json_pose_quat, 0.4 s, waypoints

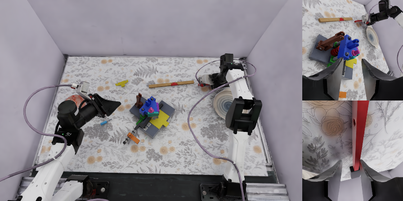R 574 -381 23, 29 -3 -96, 95 15 28, 31. L 328 172 235, 76 -63 -18, -35 -62 71, 34. Camera -5 10 909, 46 2 -89, 2 -100 0
{"right": {"position": [0.574, -0.381, 0.023], "rotation": [0.121, 0.645, 0.750, 0.081], "gripper": 0.031}, "left": {"position": [0.328, 0.172, 0.235], "rotation": [0.435, 0.766, 0.041, 0.471], "gripper": 0.034}}

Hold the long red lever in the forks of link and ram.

{"right": {"position": [0.585, -0.382, 0.018], "rotation": [0.131, 0.644, 0.748, 0.094], "gripper": 0.030}, "left": {"position": [0.328, 0.172, 0.234], "rotation": [0.435, 0.767, 0.041, 0.470]}}
